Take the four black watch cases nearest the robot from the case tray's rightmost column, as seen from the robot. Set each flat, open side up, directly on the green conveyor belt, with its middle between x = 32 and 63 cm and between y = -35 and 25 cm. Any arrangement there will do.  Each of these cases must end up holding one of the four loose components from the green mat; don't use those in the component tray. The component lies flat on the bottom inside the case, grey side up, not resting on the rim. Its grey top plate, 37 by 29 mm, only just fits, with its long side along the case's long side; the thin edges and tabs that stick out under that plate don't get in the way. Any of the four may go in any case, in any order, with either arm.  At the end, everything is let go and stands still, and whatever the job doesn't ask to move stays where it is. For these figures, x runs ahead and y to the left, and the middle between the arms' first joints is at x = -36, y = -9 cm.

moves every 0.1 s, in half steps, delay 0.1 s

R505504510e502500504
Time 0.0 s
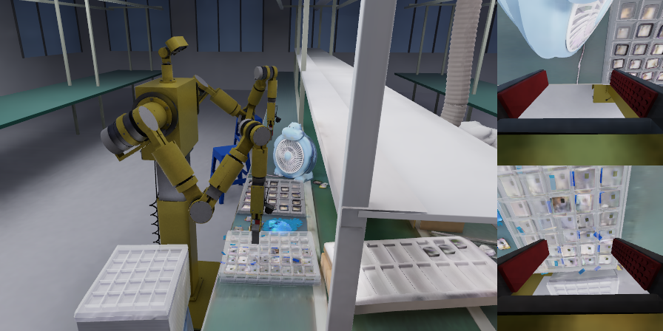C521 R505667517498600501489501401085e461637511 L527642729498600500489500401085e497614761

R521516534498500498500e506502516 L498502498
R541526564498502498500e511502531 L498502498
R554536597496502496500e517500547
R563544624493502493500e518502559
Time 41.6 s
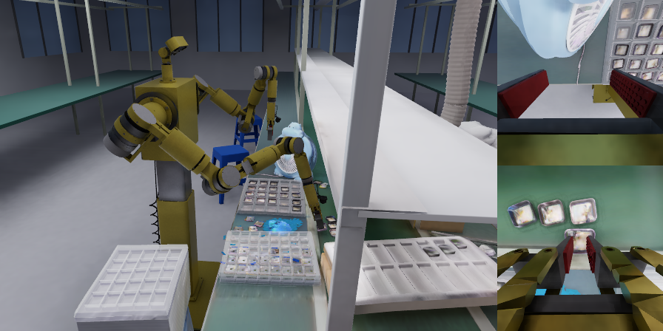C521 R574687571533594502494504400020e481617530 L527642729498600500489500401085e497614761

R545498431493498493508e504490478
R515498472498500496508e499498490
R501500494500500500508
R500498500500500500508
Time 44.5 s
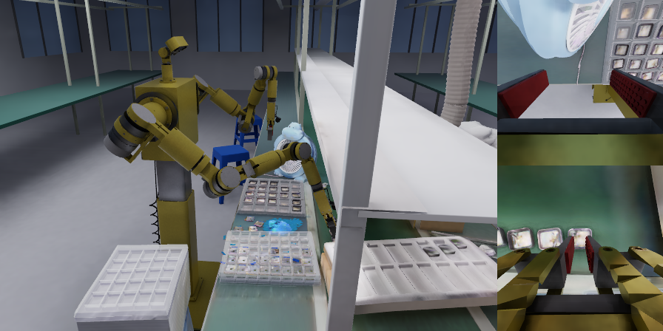C521 R581686558539592498495500400017e481616523 L527642729498600500489500401085e497614761

R488480501500500500536
R488476501500500500526
R486476499500500500507
R492484501
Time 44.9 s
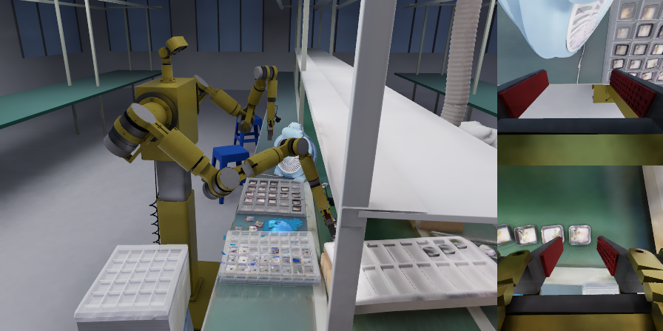C521 R578681558538592498495500400052e481616521 L527642729498600500489500401085e497614761

R492484501
R488478499
R488476501
R488476501
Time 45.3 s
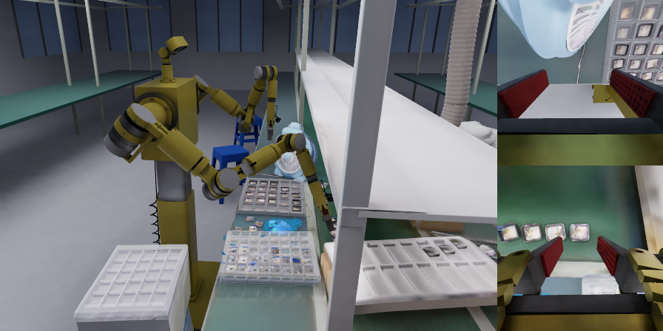C521 R576677558538592498495500400052e481616520 L527642729498600500489500401085e497614761

R492482501
R498494500
hold
hold
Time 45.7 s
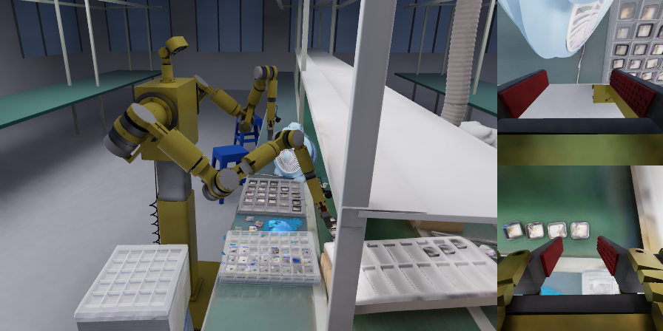C521 R574675558538592498495500400052e481616519 L527642729498600500489500401085e497614761

hold
R487504507500500502500e498504500
R451516529503500508500e490518505
R403532552504502516500e483536512
R360540566504502522500e474550517
R330536573505500526500e466560521
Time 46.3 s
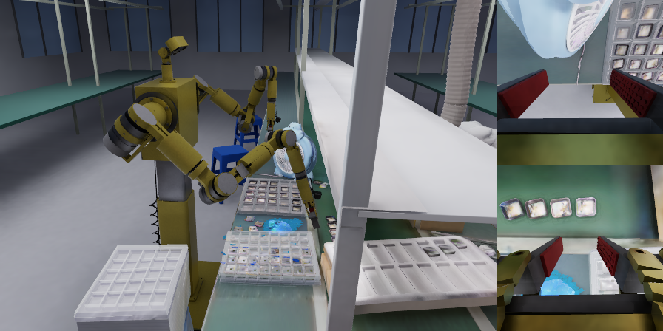C521 R559679565530595499492501400052e478621520 L527642729498600500489500401085e497614761

R311530565503500526500e460564524
R306520551502502524500e454564523
R315510534502502524500e450560523
R333500519500500520500e452554525
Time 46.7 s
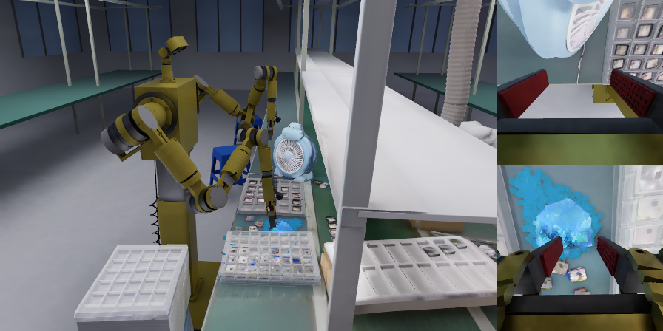C521 R518684576511599500490501401052e469634525 L527642729498600500489500401085e497614761

R360494506500500516500e456544520
R398492500501500512500e465532514
R441494498e479520508
R480498500e492508503
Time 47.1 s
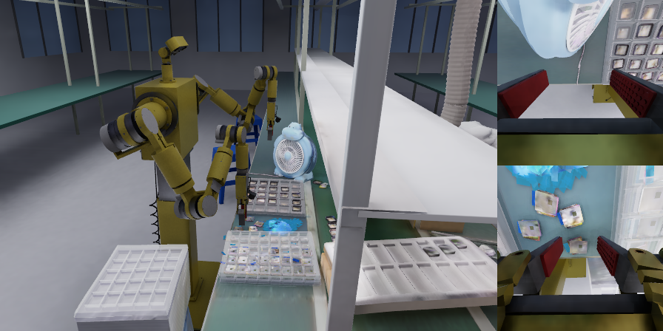C521 R491683577501600500489500401052e461643529 L527642729498600500489500401085e497614761

hold
hold
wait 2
R500512502
R500524502500504500500
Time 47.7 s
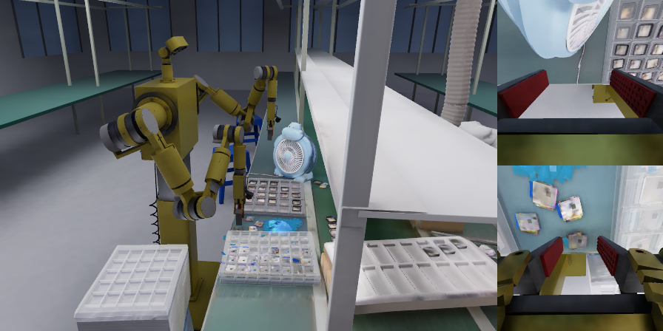C521 R490683578500600500489500401052e460644529 L527642729498600500489500401085e497614761

R500526502
R500526502500504500500e479518512
R500526500500506500500e474520517
R498526504
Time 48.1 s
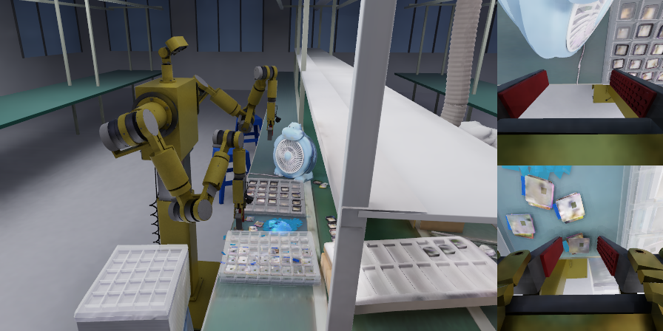C521 R490689578501600500487500401052e457646529 L527642729498600500489500401085e497614761

R498518502
R498510500
R500508500e488510517
R500506498e484512520
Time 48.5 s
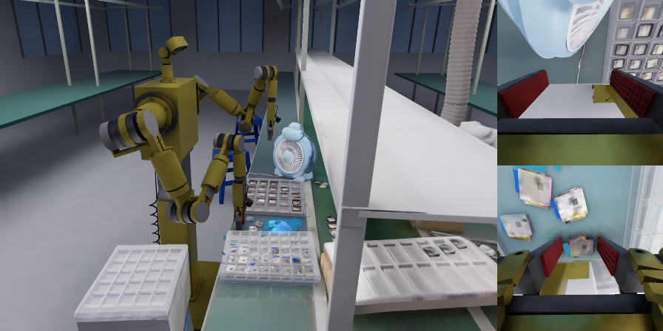C521 R490692579501600500485500401052e454648530 L527642729498600500489500401085e497614761

R498506502
R500508502
R500506500
hold
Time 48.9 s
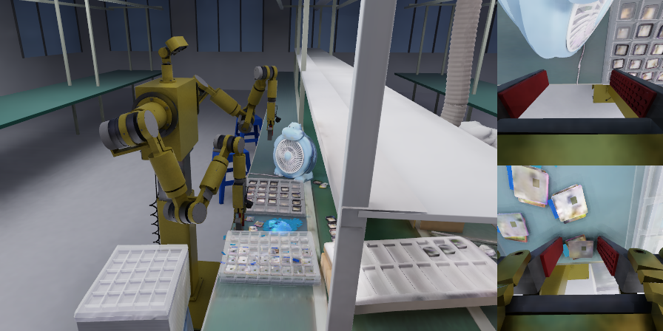C521 R490693579501600500485500401052e452650532 L527642729498600500489500401085e497614761

R500502500498502500480e493504513
R500502500500502500480e493504513
R498500502500500500486
R498500498
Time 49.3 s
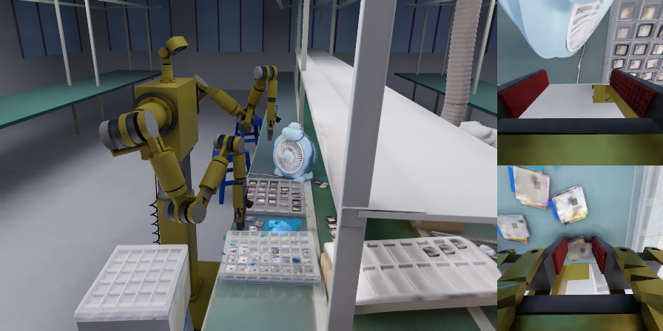C521 R490693579501600500485500401036e451650533 L527642729498600500489500401085e497614761

hold
hold
R500488502500500500506
R500476502
R502472504
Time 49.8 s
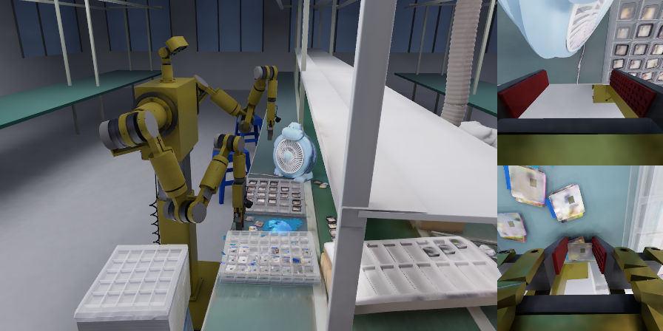C521 R489692578500600499485499401036e452650534 L527642729498600500489500401085e497614761

R502484504
R508486501
R514478497
R516476496
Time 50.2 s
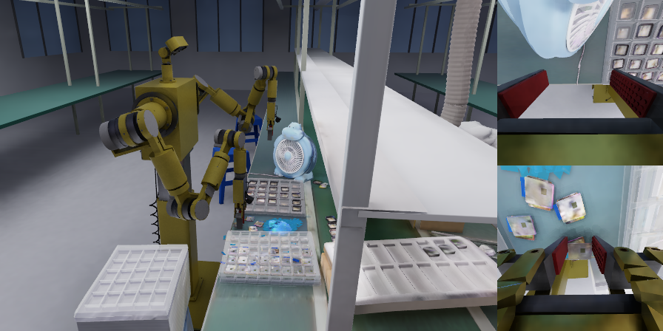C521 R491687578500600499485499401036e454648536 L527642729498600500489500401085e497614761

R516476496
R510484499
R510484499
R512480497e525480487
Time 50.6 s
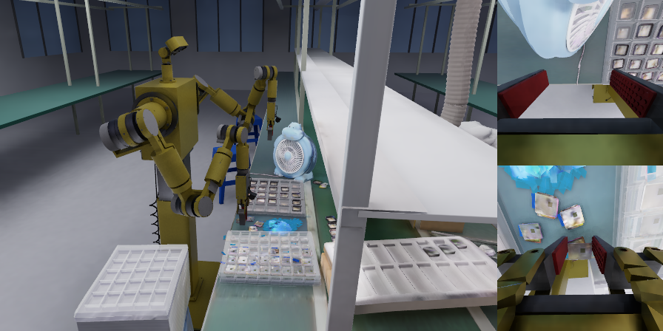C521 R493683578501600499485499401036e457646537 L527642729498600500489500401085e497614761

R514476499e530476483
R518476494
R512484497
R504494500
